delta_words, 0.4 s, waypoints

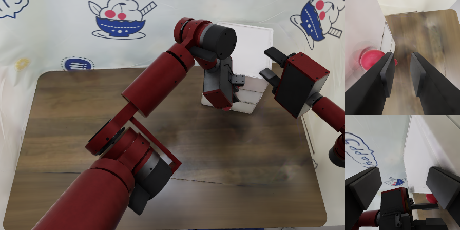R 242 561 413, -50 18 84, 9 98 -16, 66. L 153 637 361, 50 87 -5, -10 0 -99, 22. Camera 831, -3 91 42, 100 3 0

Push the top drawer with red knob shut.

R down 2 tipaway 0 open 1 L left 5 up 20 near 20 tipaway 0 open 10
